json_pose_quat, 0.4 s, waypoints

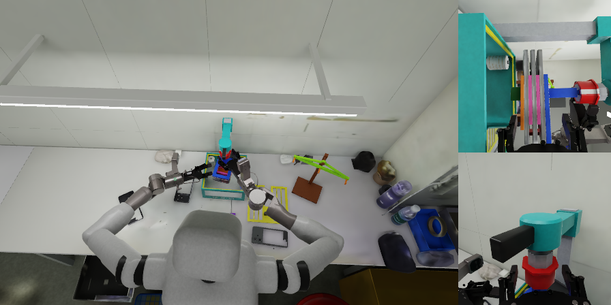R 523 -27 277, 85 53 1, 53 -85 0, 70. L 501 56 173, 37 -93 1, 0 1 100, 70. Camera -126 -46 1235, 57 1 -82, 3 -100 1
{"right": {"position": [0.523, -0.027, 0.277], "rotation": [0.196, -0.676, -0.196, -0.683], "gripper": 0.070}, "left": {"position": [0.501, 0.056, 0.173], "rotation": [0.698, 0.692, 0.133, 0.131], "gripper": 0.070}}

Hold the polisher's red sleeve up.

{"right": {"position": [0.533, -0.019, 0.275], "gripper": 0.028}, "left": {"rotation": [0.698, 0.691, 0.132, 0.130]}}
